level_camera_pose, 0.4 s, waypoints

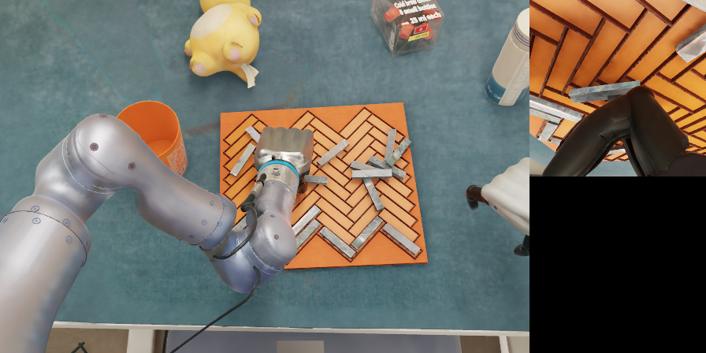R 272 776 292, -28 94 -21, -60 0 80, 73, tips -38 85 122, -51 144 130, -52 80 88, -62 79 67, -76 79 55. L 10 846 406, 42 90 -14, 19 6 98, 11, tips 15 98 105, 39 116 131, 41 76 89, 54 80 72, 68 78 57. Camera 862, -6 90 44, 100 6 0
R568694323472594479440500580073t500500500i500500500m500500500r500500500l500500500 L502711351542590486519506598011t500500500i500500500m500500500r500500500l500500500

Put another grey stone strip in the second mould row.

R568694323472594479440500580077 L504706350542589483526506596000
